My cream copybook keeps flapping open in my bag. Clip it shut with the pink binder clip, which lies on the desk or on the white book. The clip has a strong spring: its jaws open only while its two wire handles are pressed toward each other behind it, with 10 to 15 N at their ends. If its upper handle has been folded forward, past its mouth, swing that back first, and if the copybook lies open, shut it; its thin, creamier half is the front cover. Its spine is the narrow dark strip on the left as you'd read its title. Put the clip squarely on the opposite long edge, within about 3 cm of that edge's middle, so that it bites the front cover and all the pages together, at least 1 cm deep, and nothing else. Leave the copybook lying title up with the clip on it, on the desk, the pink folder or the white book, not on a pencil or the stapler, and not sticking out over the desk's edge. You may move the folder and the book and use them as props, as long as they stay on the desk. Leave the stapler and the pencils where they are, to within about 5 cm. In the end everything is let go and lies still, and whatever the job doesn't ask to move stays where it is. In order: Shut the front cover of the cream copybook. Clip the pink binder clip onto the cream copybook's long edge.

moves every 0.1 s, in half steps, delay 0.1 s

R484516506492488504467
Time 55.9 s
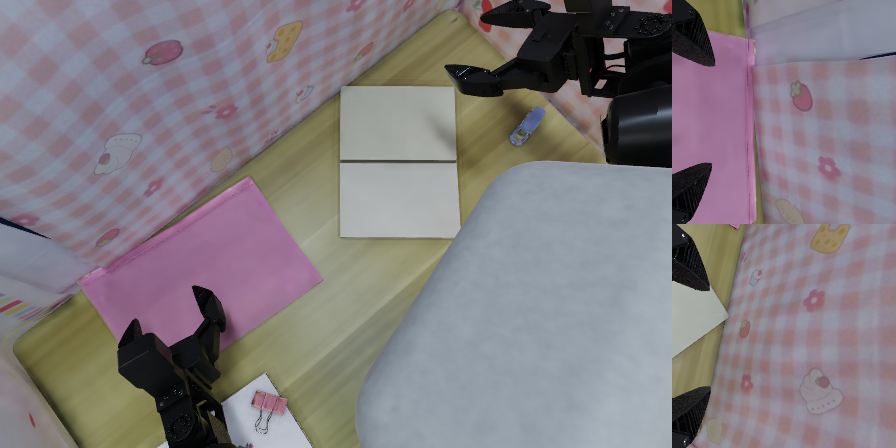C577 R545662355434558548559501581092e609654255 L436696268459557572587500550093e509647153

R467530511486476510467
R463544521483472510472
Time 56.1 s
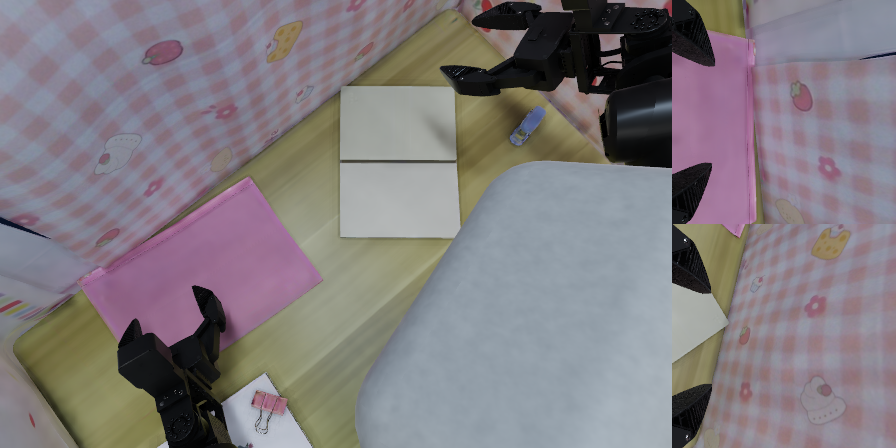C577 R543664355430558541553505585080e610654258 L436696268459557572587500550093e509647153

R463550521483472510487e517492569
R464556519483474507500e520490568
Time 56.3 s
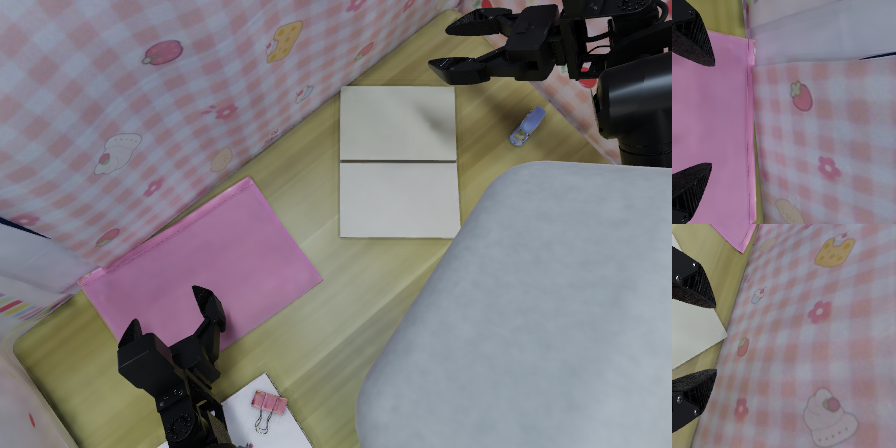C577 R538669356423557530544512589061e611654264 L436696268459557572587500550093e509647153

R469562520482474504500
R476544513488482504500
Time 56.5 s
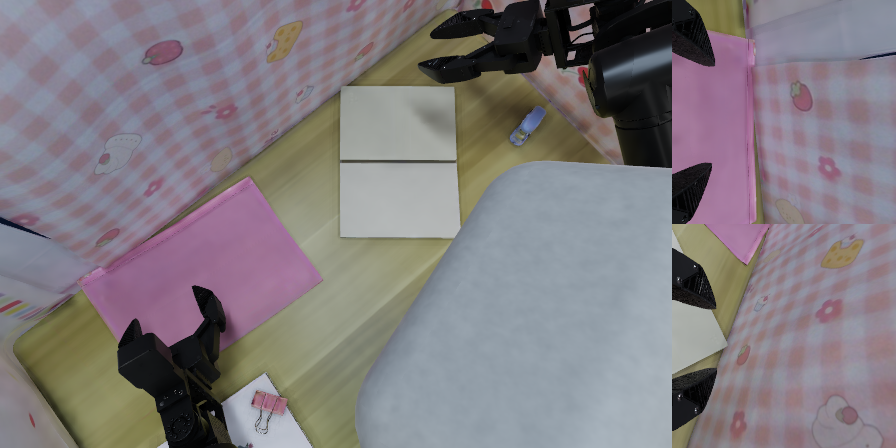C577 R535674358420557518534519592060e612652271 L436696268459557572587500550093e509647153

R479546512488484504500
R471554509487480505500
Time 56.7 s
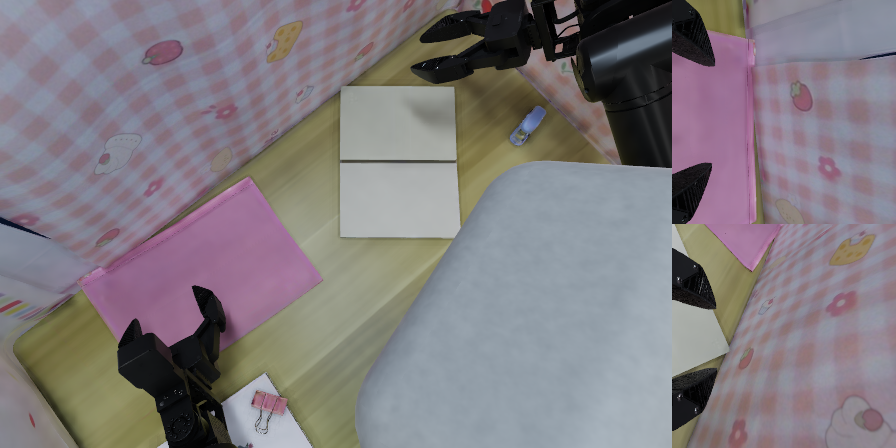C577 R533679359418556511528523593060e612652276 L436696268459557572587500550093e509647153

R475556511486484502500
R474556509489484502500
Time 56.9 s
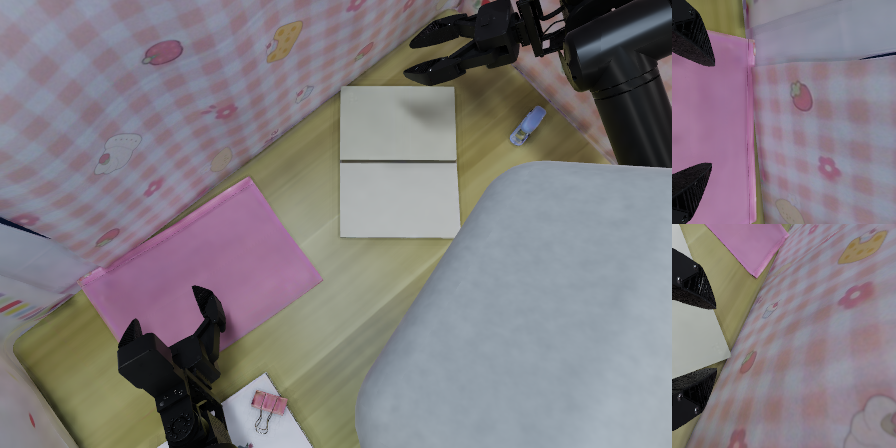C577 R530685360417555503522528594060e611651281 L436696268459557572587500550093e509647153

R473560510489480502500
R477562508486482502500
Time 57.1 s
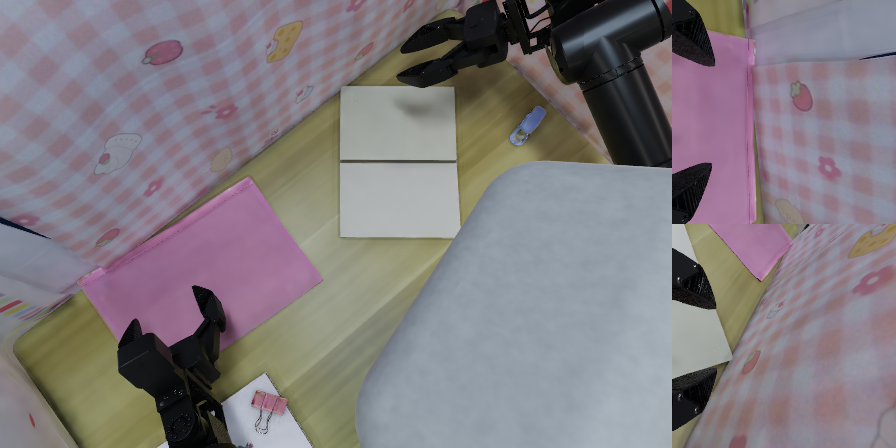C577 R528690361416555495515532594060e610650285 L436696268459557572587500550093e509647153

R485536507492490501500
R487530505493492500500
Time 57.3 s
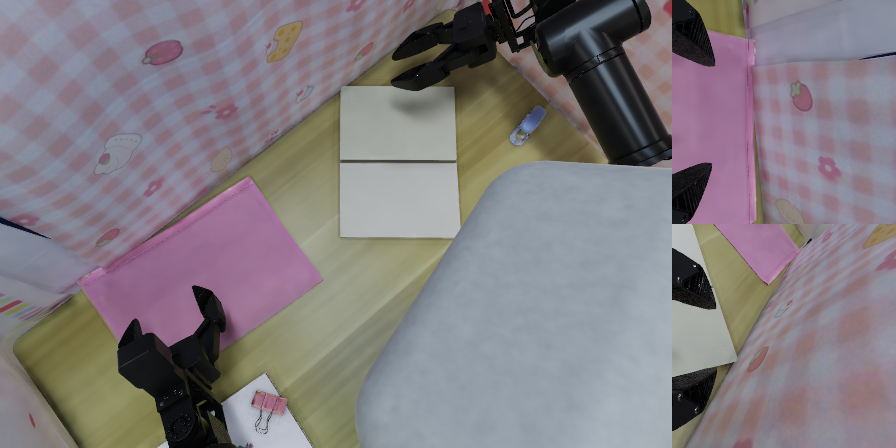C577 R526696361416554488510536593060e607649290 L436696268459557572587500550093e509647153

R487530505494492501500
R488532506494494501500
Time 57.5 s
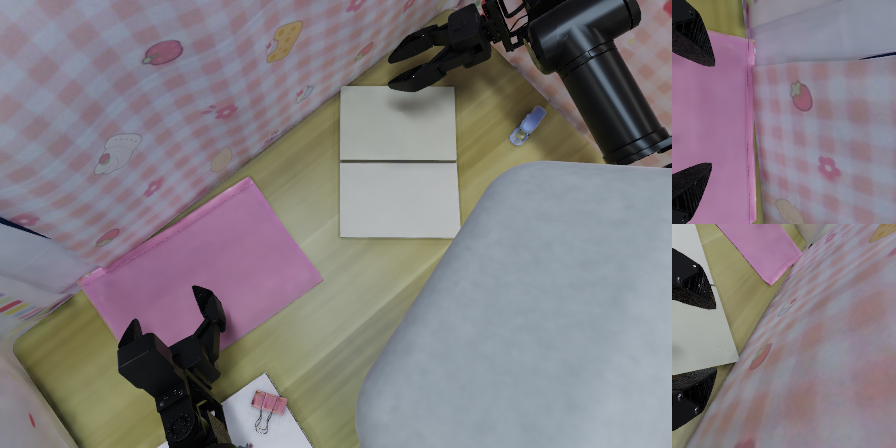C577 R525699362417553485507538592060e606649293 L436696268459557572587500550093e509647153

R490524503496494499500
R492518504496494499500
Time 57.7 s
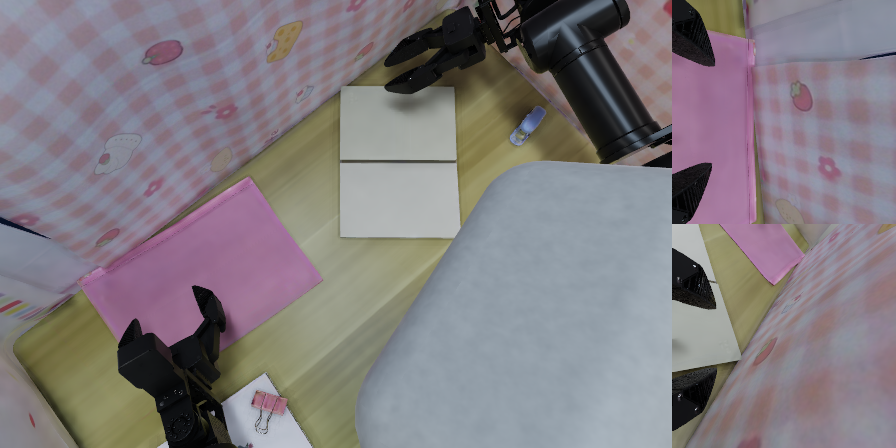C577 R524702362417553482505539592060e604648295 L436696268459557572587500550093e509647153

R494514505
R495514504497496500500
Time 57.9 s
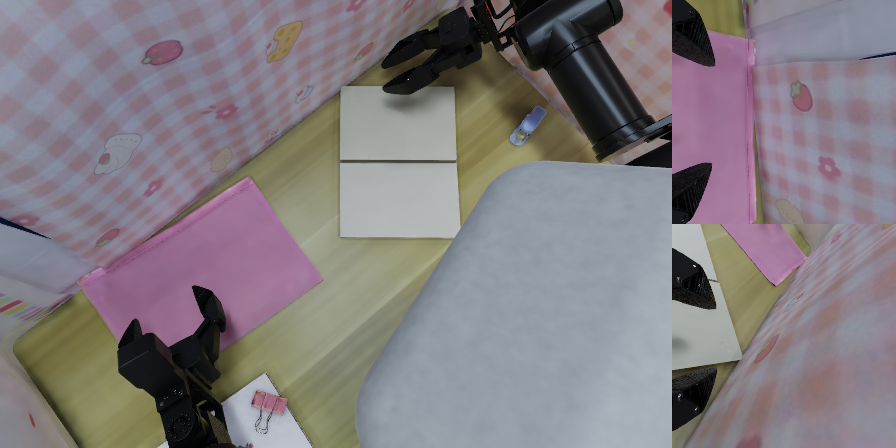C577 R523703362417552480503541591060e602648297 L436696268459557572587500550093e509647153

R496512502
R496512502
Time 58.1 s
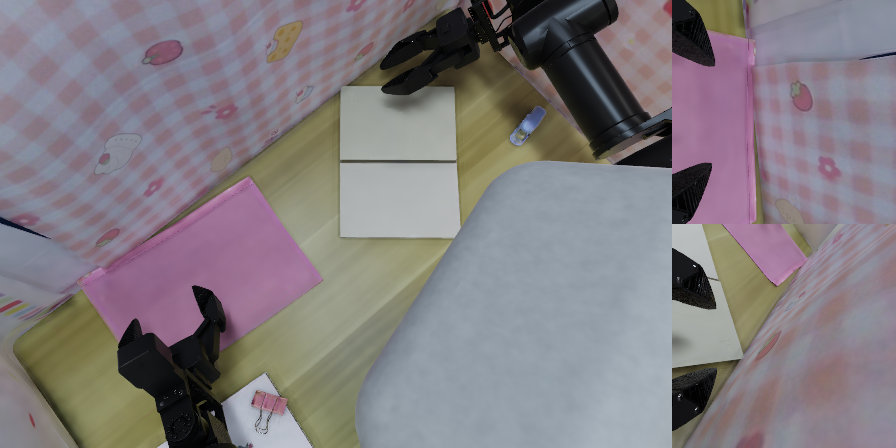C577 R522705362417552478502541591060e601647299 L436696268459557572587500550093e509647153

R496510502498498499500
R496510502
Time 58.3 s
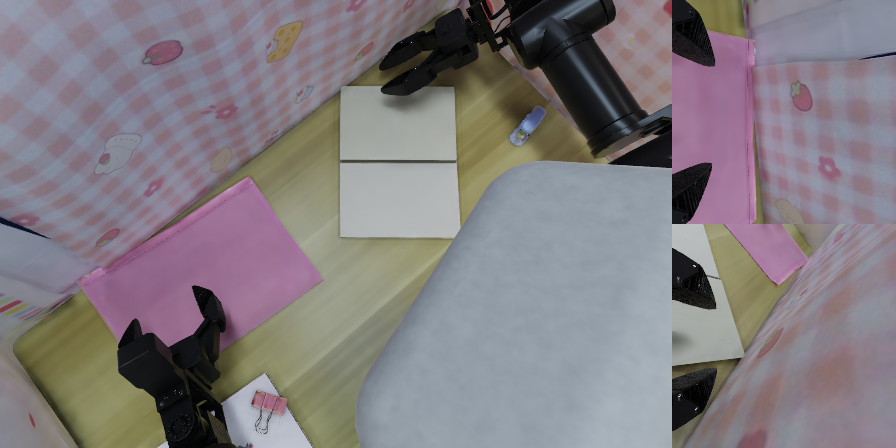C577 R522706363418552478502542591060e601647300 L436696268459557572587500550093e509647153

R496506502
hold
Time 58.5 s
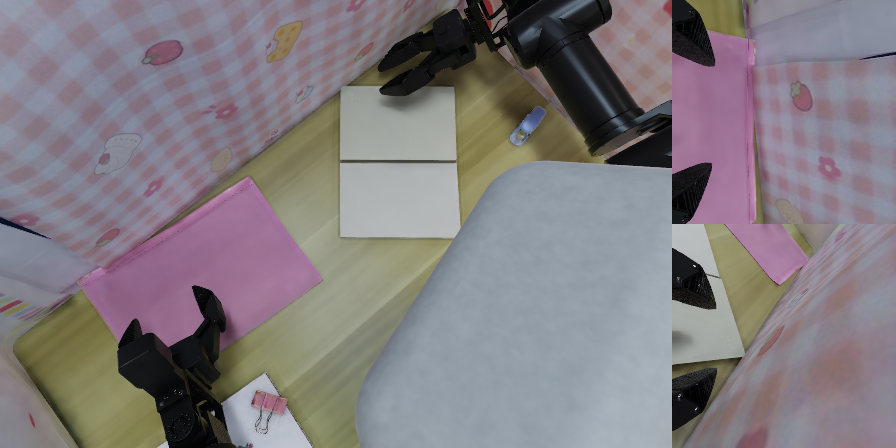C577 R522706363418552477501542591060e600647300 L436696268459557572587500550093e509647153

hold
hold
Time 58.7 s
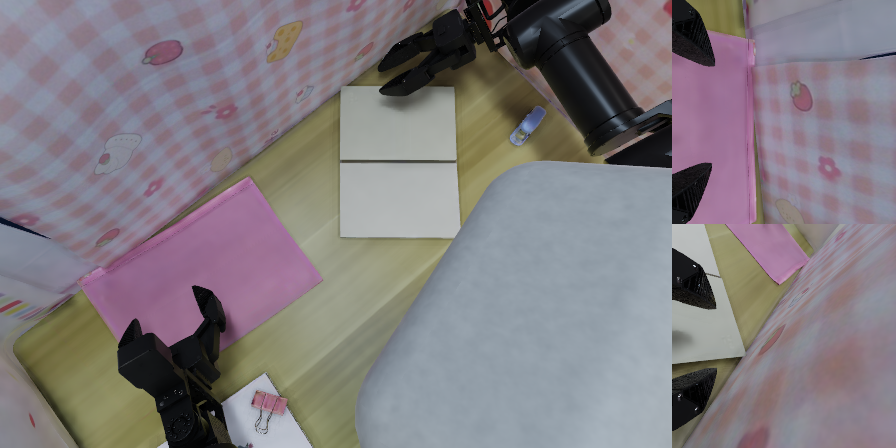C577 R522707363418552477501542591060e600647301 L436696268459557572587500550093e509647153

hold
R500520497500498500500
R501538496
R500544493
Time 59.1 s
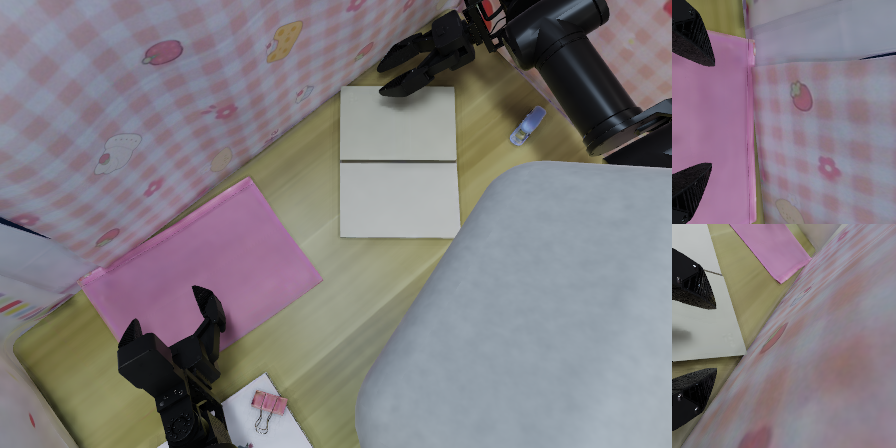C577 R522709363418552477500542591060e599647301 L436696268459557572587500550093e509647153

R500536493
R499520487
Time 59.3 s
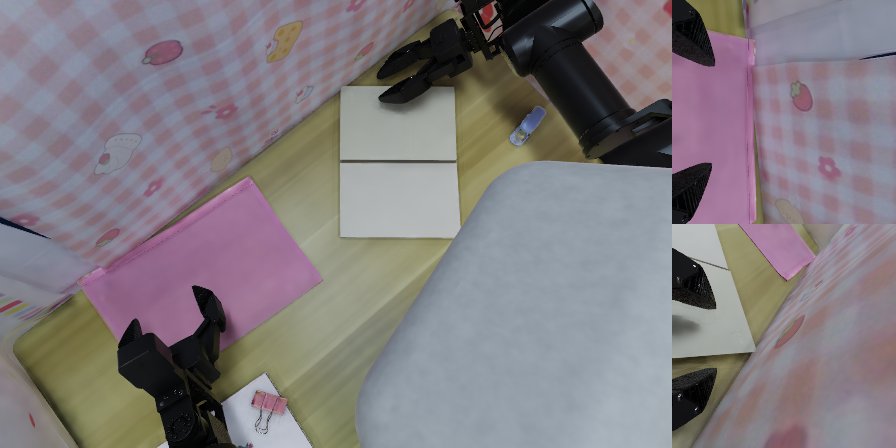C577 R522713362418552476500542591060e598647301 L436696268459557572587500550093e509647153

R500506480
R501502478
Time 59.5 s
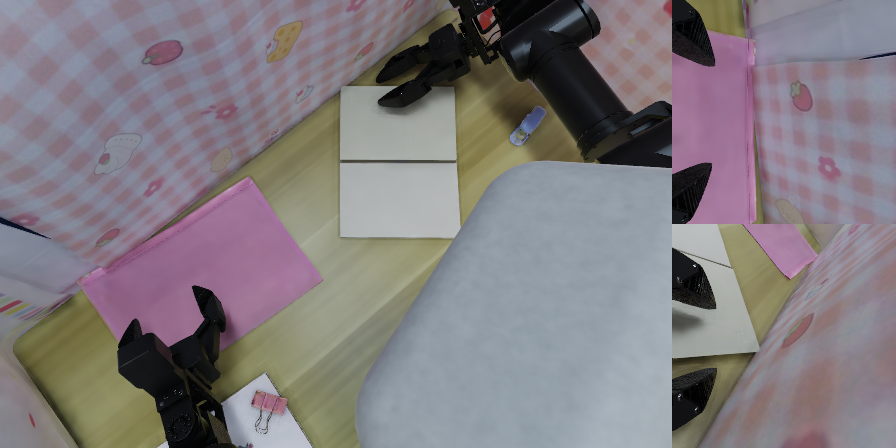C577 R521715361418552476501542591060e597647301 L436696268459557572587500550093e509647153

R502502477
R501486481
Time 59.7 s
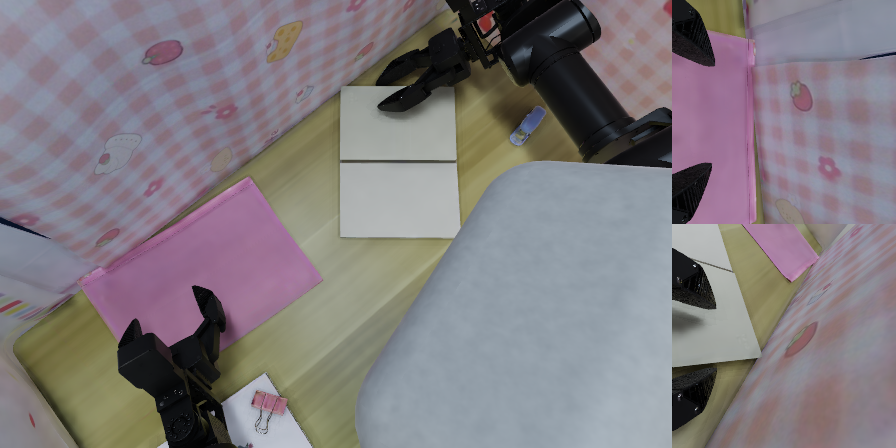C577 R521715359418552476500542591060e599648299 L436696268459557572587500550093e509647153

R500470486
R501456488
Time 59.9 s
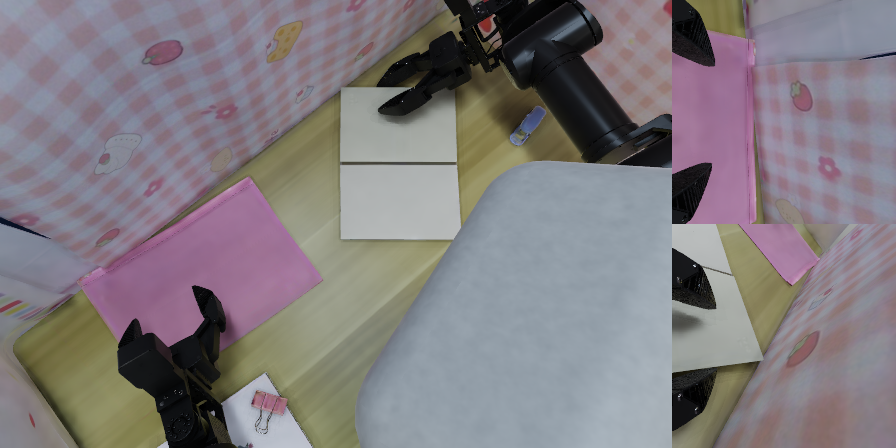C577 R521713357418552476501542591060e600649297 L436696268459557572587500550093e509647153

R503452482
R503446472
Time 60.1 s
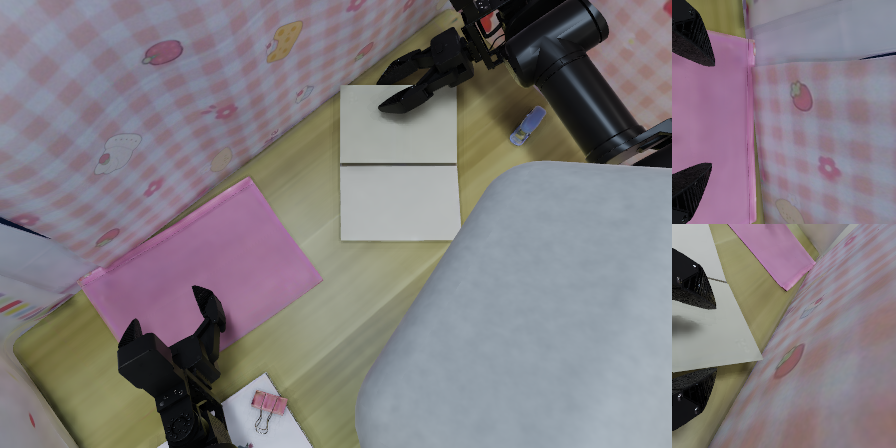C577 R521708356418552476501542591060e602649295 L436696268459557572587500550093e509647153

R503444465
R503440451
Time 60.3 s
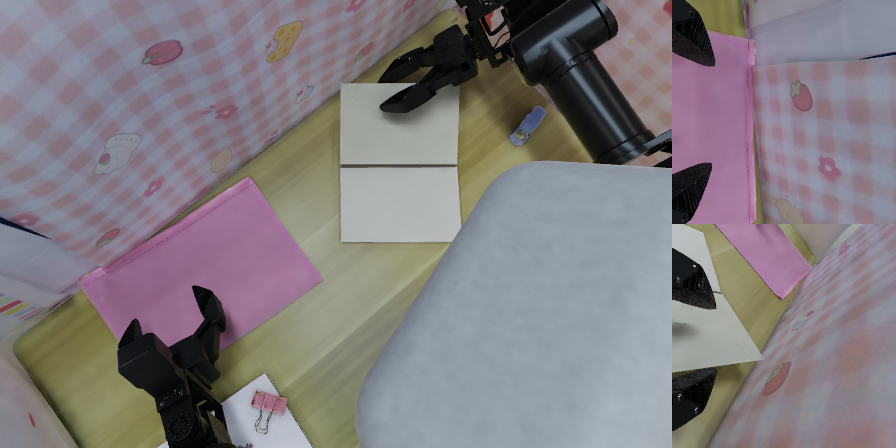C577 R521703353418552476501542591060e605650292 L436696268459557572587500550093e509647153

R501438440
R500440424
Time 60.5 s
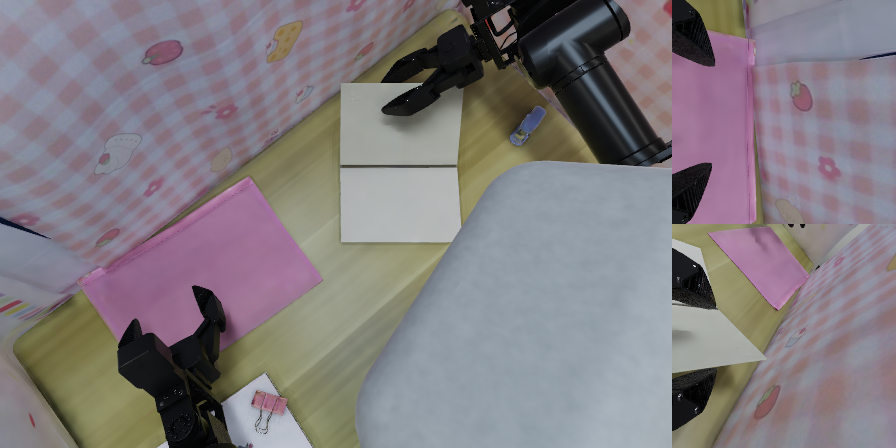C577 R521697348418552476501543590060e608650288 L436696268459557572587500550093e509647153

R502444415
R502460415
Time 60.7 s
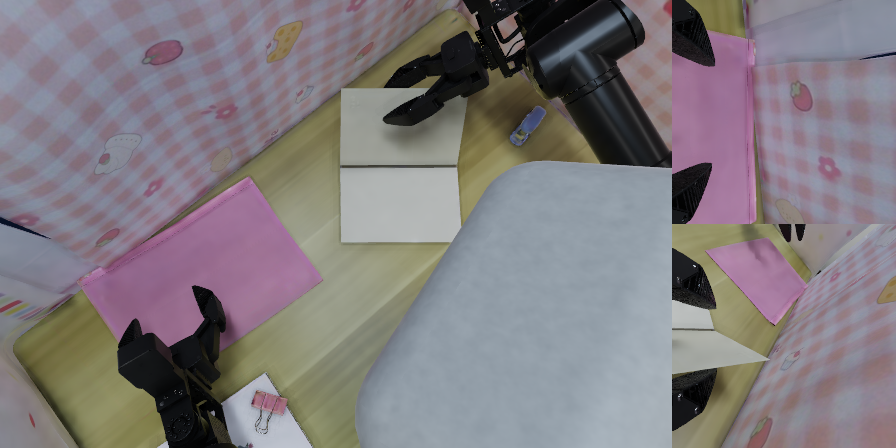C577 R521691341418552476501542591060e611651282 L436696268459557572587500550093e509647153

R501474422
R503484434
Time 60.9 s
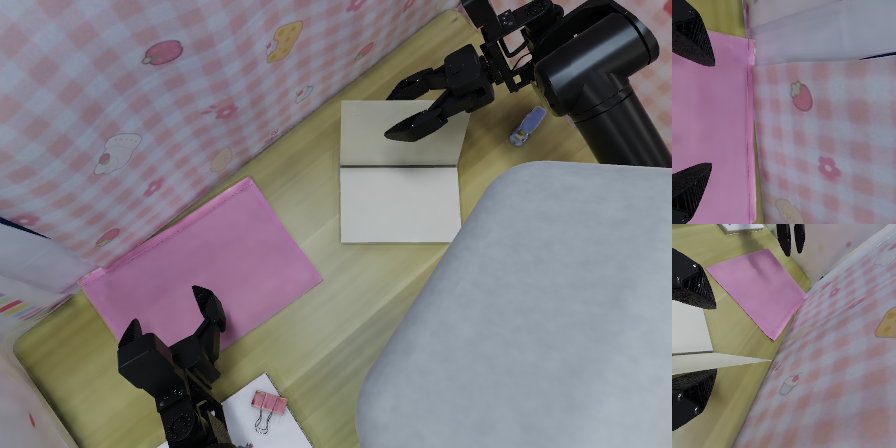C577 R521687332418552476501542591060e613651276 L436696268459557572587500550093e509647153

R504494432
R502502428
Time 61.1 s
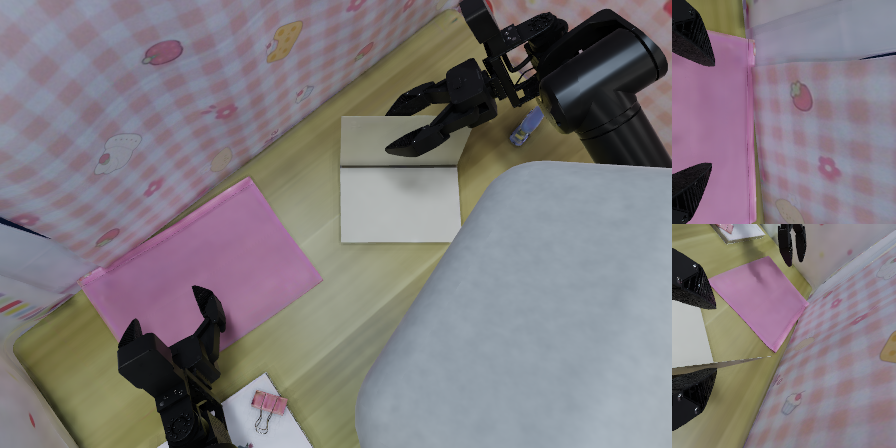C577 R521685326418552476500542591060e615652271 L436696268459557572587500550093e509647153

R504508429
R503518431
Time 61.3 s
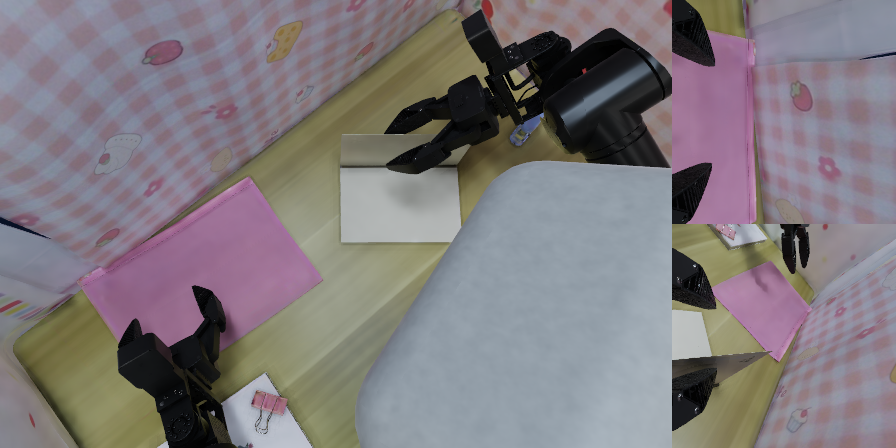C577 R521686319418552477501542591060e616651265 L436696268459557572587500550093e509647153

R502526432e532482449
R502528435e535478458
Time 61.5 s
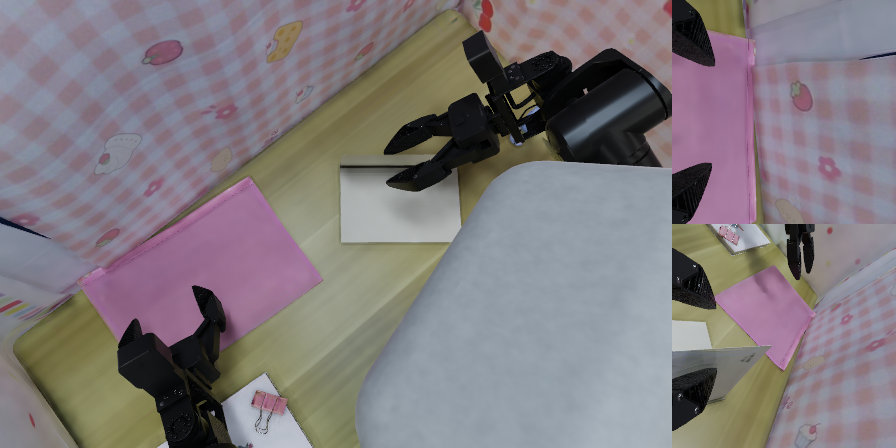C577 R521688313418552477501542591060e618650259 L436696268459557572587500550093e509647153

R506518457
R503518468
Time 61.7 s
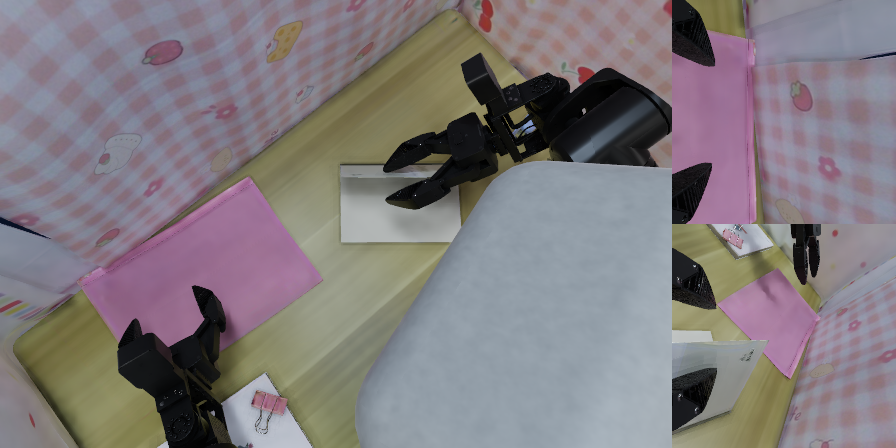C577 R521690308418552477501542591060e621649256 L436696268459557572587500550093e509647153

R500520473
R501522471e521486488
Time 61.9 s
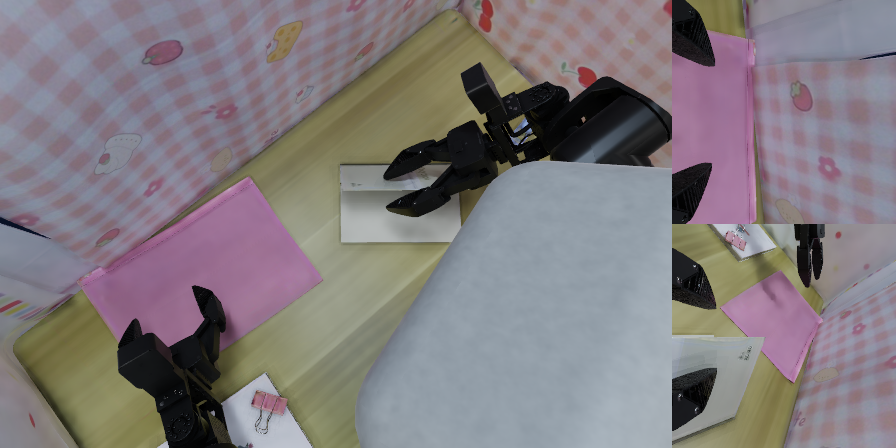C577 R521692305418552477500542591060e622648254 L436696268459557572587500550093e509647153

R503520475e524484497
R505516479
